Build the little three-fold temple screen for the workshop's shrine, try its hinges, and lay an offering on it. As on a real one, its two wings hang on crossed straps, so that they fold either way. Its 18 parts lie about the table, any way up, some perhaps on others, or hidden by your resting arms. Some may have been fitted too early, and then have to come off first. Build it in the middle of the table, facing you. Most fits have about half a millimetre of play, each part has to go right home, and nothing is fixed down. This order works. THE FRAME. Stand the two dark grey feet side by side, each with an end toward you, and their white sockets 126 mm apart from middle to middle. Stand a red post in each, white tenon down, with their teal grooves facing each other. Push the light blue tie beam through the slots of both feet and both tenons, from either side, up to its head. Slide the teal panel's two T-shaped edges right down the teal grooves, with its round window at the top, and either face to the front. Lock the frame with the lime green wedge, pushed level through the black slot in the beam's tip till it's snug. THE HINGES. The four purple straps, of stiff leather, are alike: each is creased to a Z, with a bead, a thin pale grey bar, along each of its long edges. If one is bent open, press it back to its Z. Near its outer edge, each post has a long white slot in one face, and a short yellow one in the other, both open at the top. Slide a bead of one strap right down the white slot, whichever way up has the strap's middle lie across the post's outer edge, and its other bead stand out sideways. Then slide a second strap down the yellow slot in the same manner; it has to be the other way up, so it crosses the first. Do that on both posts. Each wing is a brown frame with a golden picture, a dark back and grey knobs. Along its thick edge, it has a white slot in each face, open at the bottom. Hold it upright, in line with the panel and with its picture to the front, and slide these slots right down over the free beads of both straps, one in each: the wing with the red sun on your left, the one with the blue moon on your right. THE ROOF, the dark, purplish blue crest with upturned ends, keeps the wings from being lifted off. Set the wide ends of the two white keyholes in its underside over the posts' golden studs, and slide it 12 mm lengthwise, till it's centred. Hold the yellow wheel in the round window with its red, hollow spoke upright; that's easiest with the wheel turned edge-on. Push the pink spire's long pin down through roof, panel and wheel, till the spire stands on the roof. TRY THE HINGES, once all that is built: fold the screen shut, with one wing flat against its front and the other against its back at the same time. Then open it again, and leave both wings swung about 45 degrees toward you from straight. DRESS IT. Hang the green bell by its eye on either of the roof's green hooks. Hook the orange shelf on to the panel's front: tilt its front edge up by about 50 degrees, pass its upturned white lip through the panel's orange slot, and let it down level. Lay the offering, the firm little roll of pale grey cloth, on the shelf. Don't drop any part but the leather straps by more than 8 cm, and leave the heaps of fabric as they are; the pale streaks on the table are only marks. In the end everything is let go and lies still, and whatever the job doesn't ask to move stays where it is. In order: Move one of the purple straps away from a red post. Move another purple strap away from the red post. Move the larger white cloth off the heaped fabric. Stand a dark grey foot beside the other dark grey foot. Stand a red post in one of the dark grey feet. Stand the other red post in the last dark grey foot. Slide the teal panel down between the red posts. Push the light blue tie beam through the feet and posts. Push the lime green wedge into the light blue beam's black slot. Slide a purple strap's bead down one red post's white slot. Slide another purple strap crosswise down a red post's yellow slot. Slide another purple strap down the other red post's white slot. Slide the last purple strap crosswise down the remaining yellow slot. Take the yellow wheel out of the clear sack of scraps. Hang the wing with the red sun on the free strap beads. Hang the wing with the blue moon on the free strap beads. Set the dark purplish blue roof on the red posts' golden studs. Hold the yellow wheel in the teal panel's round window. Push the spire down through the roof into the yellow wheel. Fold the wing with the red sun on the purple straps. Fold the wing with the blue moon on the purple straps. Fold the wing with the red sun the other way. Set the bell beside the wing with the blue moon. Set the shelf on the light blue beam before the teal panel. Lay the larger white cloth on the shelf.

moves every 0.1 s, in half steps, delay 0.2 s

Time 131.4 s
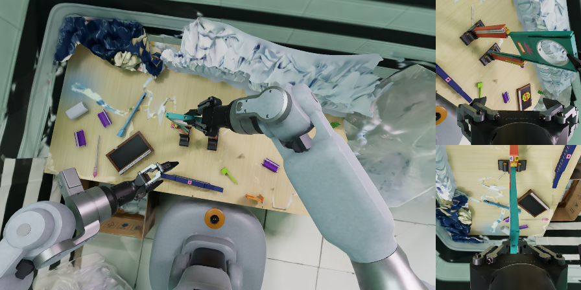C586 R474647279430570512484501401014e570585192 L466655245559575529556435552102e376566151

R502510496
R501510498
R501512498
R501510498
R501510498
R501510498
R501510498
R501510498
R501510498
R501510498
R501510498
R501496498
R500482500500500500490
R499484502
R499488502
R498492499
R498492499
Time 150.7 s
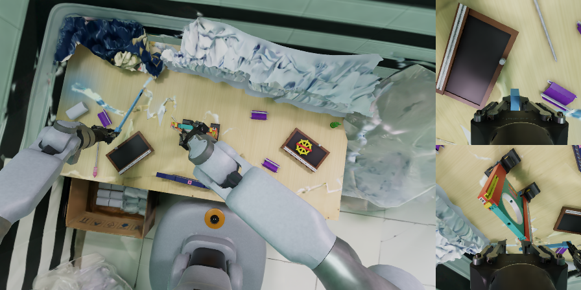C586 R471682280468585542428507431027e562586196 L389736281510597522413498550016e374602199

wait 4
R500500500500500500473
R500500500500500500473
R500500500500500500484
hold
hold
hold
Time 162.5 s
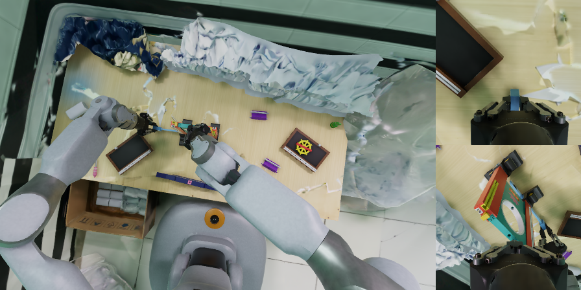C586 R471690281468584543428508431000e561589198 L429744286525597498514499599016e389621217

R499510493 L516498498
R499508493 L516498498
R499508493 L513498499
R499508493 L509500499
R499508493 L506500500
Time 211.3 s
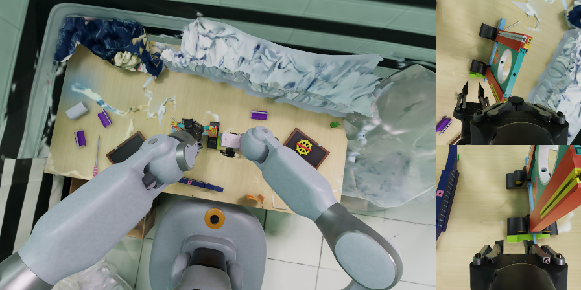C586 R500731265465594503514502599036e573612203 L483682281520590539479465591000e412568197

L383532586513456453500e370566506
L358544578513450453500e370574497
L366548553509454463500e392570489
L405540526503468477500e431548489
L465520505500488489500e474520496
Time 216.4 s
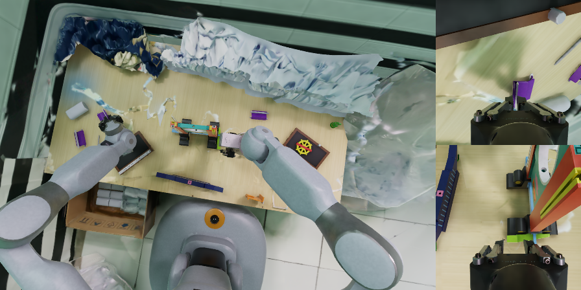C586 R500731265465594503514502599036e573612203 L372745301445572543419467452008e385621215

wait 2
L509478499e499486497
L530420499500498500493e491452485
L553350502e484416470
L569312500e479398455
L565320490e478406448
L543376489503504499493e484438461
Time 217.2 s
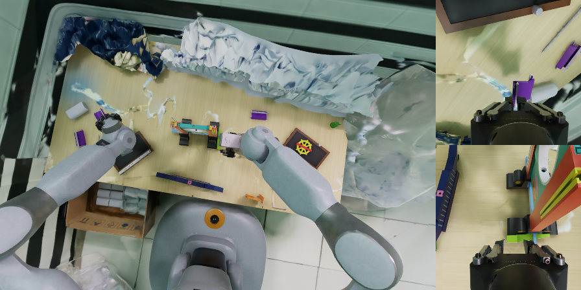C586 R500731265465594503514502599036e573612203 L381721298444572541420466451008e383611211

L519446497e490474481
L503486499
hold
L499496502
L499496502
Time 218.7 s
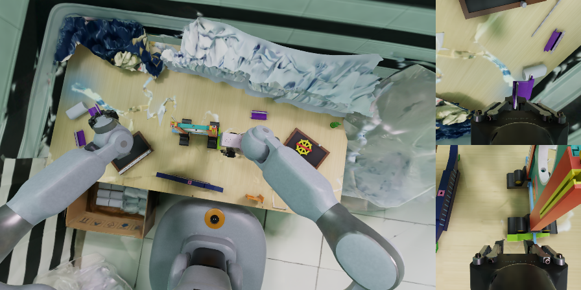C586 R502726265467594502513503599036e573606200 L386706297445572543419467452008e381601205

R559284526516500487500e501362423
R549310511515500489500e499384424
R529374503511500494500e498426445
R513448499e499470476
R503490497
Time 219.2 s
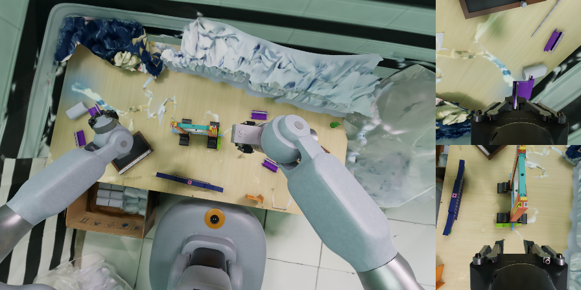C586 R514681270474596512512491599036e573582187 L386705297445572543419467452008e381601205

hold
hold
hold
R480498507502494501500e494506509
R429490525509482504500e483522530
R370482542517468507500e471542551
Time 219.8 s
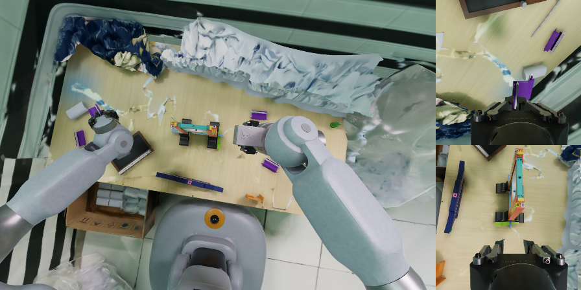C586 R514679270475596512511490599036e572581187 L386705297445572543419467452008e381601205

R336474543521462513500e464556561
R341472535517466516500e467556554
R391478523512478513500e476542538
R451490508504492506500e491520516
R490498504
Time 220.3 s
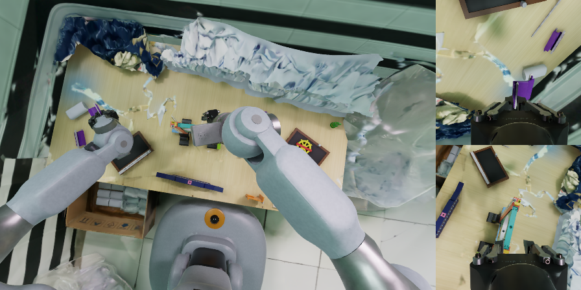C586 R481674279463591518485476596036e567589196 L386705297445572543419467452008e381601205

hold
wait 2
L499502497e498500499
L499504491500498496493e499496497
L500508483495494491493e498492495
L499512476492490488493e499490493
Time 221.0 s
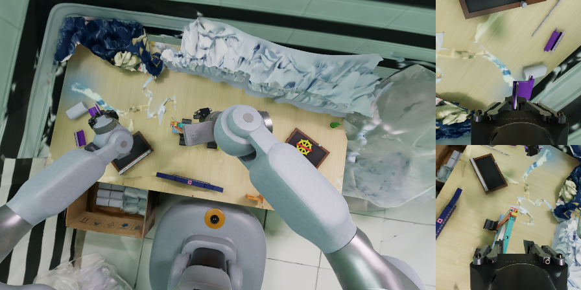C586 R480673280463591518485475596036e566591198 L386706296446573542419468451008e380600204

L501512472493486484493e499486491
L505512467493484480493e498482488
L509512463490482477493e497480486
L512510460489478474493e496480483
L520506461492476471493e497478481
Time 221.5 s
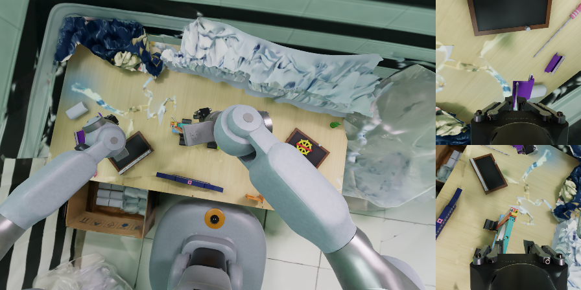C586 R480673280463591518485475596036e566591198 L389710287455584529421478443008e380597202

L528500462494476467493e496474479
L534496464493474465493e495474476
L541490467493472465493e496476477
L547482476495472464493e495476476
L552474484499472461493e493474474
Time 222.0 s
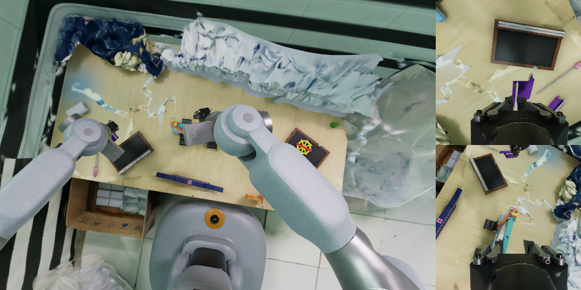C586 R480673280463591518485475596036e566591198 L399710277479597514433496426008e378591196

L553466491500470459493e494474472
L554458500501470460493e494476472
L553450508503470460493e494478472
L550444514502472462493e493480474
L546440521504472463493e495482474
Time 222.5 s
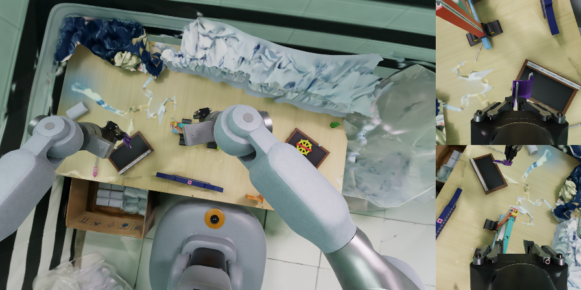C586 R480673280463591518485475596036e566591198 L416700275515598512458517411008e377585190

L541436527506472464493e495484474
L532436528505476467493e495486476
L527438530506478470493e496488479
L520442530507480473493e497488481
L514450525505482478493e496490483
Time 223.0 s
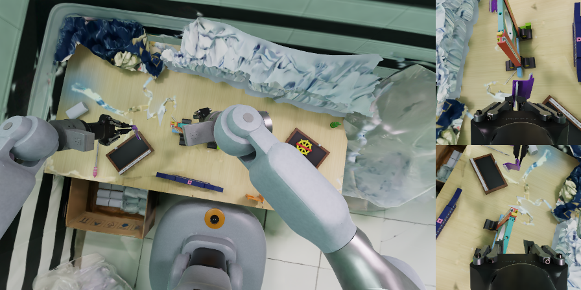C586 R480673280463591518485475596036e566591198 L428683281542588522488530405008e376581184

L509458521503486482493e497494486
L506468517503490486493e497494490
L500482511503494493493e499496493
L498494506e499498497
hold
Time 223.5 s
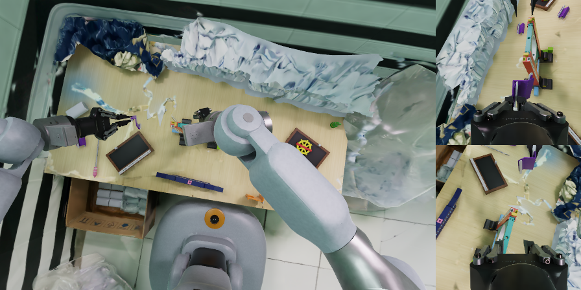C586 R480673280463591518485475596036e566591198 L431674286552580530503533406008e375579181

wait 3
L508498501501496498493e501498498
L530492506503490488493e502498496
L558484506503484477493e500496496
L573482506501476472493e500496494
L578482506498468469493e501494492
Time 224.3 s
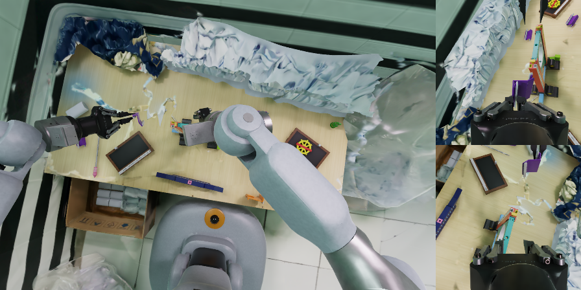C586 R480673280463591518485475596036e566591198 L437671288557574536515534407008e375578179

L572488499494462467493e500494489
L559498492491460470493e500492489
L542514481486458475493e500492489
L523530470482458480493e500492489
L512540460480462485493e500494489
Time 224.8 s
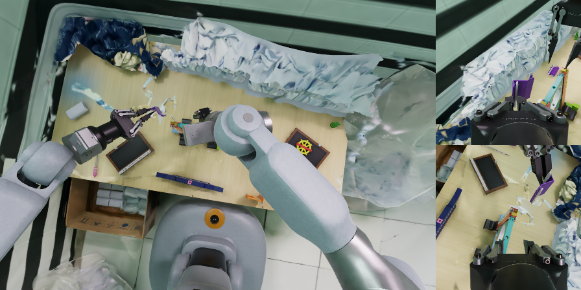C586 R480673280463591518485475596036e566591198 L451668291558559556557519420008e375577177

L503544456480468492493e499494491
L502536458483478495493e500494494
L501524472490488498493e502496496
L501510487e501498498
L502502496
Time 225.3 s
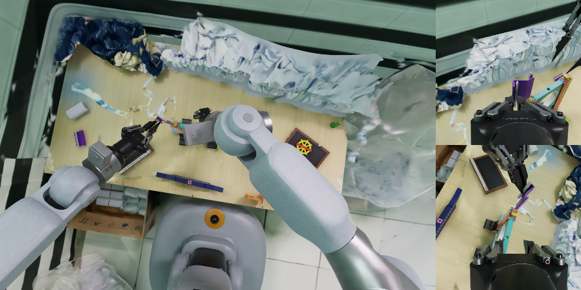C586 R480673280463591518485475596036e566591198 L452677283548564561577503437008e375576175

hold
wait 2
L500500496500496500493
L498502495502490501493
L500506494
L504508495
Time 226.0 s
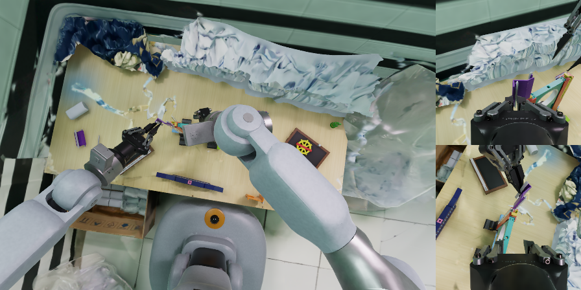C586 R480673280463591518485475596036e566591198 L451677282544564563580503440008e375576175

L503508499
L501510498
L503510499
L502510501
L500510500
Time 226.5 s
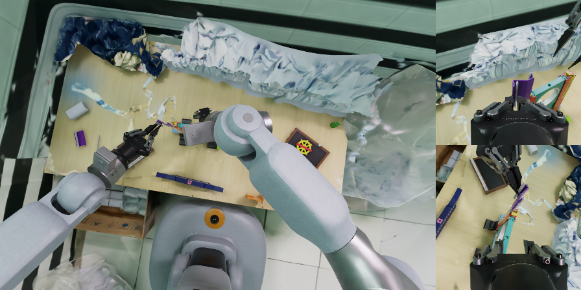C586 R480673280463591518485475596036e566591198 L451679282544564563580503440008e375576176

L500510500
L500506500
hold
hold
hold
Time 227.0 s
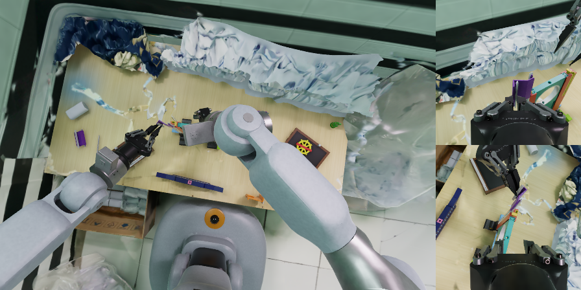C586 R480673280463591518485475596036e566591198 L451681282544564563580503440008e375577177

L501502503500500500507
hold
L501510503
L499516502501498498500
L500522500
L501524498
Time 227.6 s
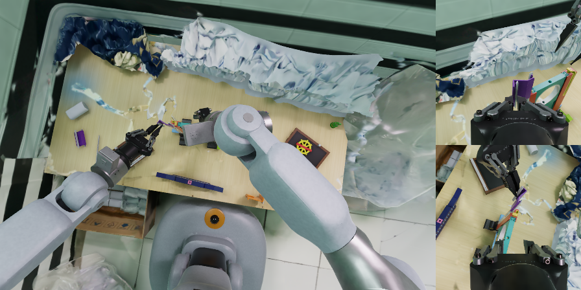C586 R480673280463591518485475596036e566591198 L451683282544563564581503441009e375578178

L500528496
L497532492
L497534492
L496542488
L495548485493502501500
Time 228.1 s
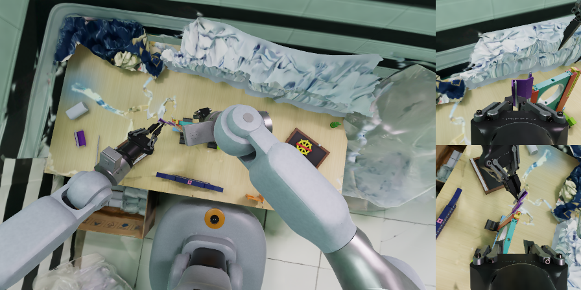C586 R480673280463591518485475596036e566591198 L452685284545561566581504441009e375580181

L493554480490502503500
L492574477490500503507
L492592477490500503500
L492598477488500502500
L498570495
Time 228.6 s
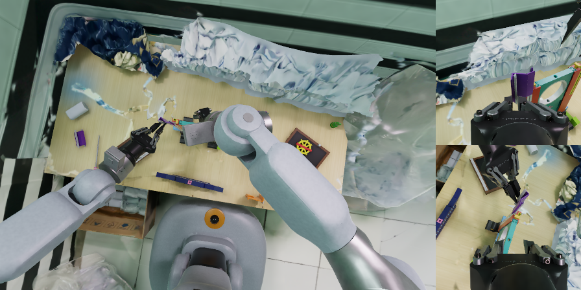C586 R480673280463591518485475596036e566591198 L451696282545562564580503440009e376584187

L500562500498500499507
L499564497
L498560499
L500552500500500500507
L500540500
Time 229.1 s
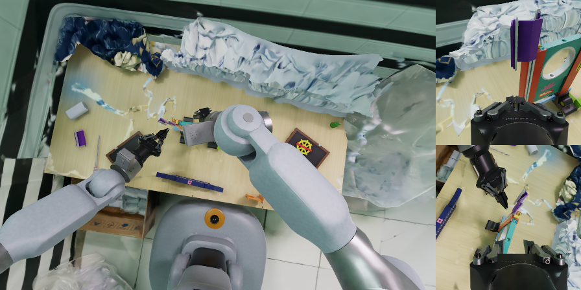C586 R480673280463591518485475596036e566591198 L451712282545563563580501441005e377592196

L500532500
L502526501498500499507
L502522501
L502518501
L502514501501500498507
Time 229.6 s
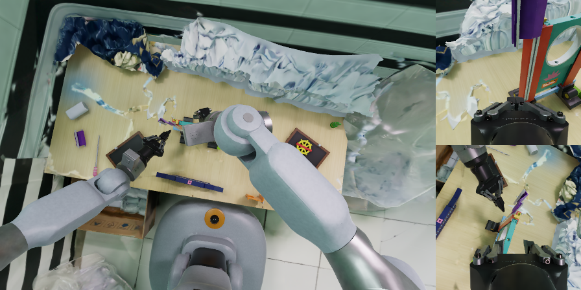C586 R480673280463591518485475596036e566591198 L451720282546564562581500441001e379597201

L500512500
L500512500
L500508500
L502506501
L501504503
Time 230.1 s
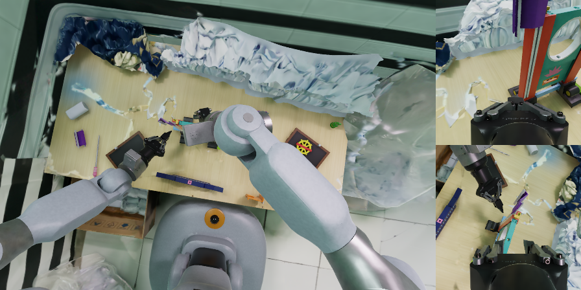C586 R480673280463591518485475596036e566591198 L451723282546563563581500441000e379600203

L501506503
L502506501
hold
hold
hold
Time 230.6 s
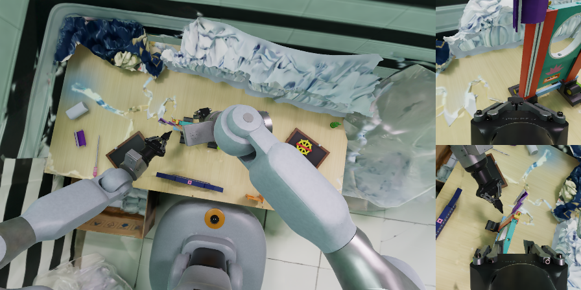C586 R480673280463591518485475596036e566591198 L451725282546563563581500441000e379599202

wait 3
L488466487500500500519
L479434472500500500519
L485410483501504498513
L497404497500510496500
L496400509502512494500
L493402512502510494500
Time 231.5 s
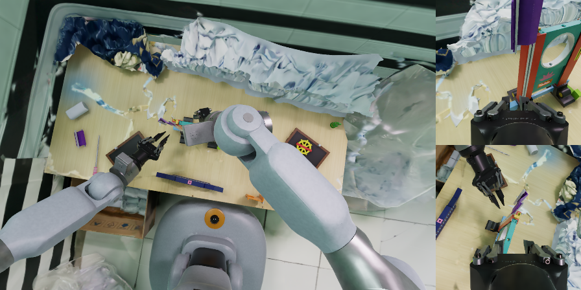C586 R480673280463591518485475596036e566591198 L449709278549563560578499437018e374591192

L492406510
L495408507
L500412500
L502412501
L500446500
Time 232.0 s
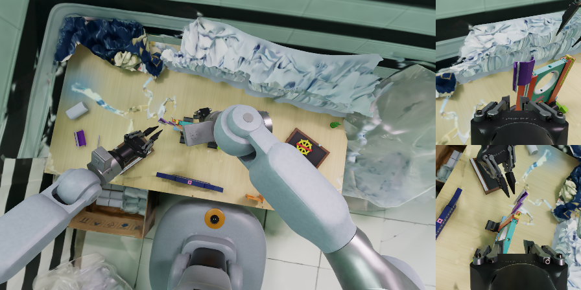C586 R480673280463591518485475596036e566591198 L448686280553561558575497434018e371582178

L500482500
L500504496
L500504496
L500504496
L500504496
hold
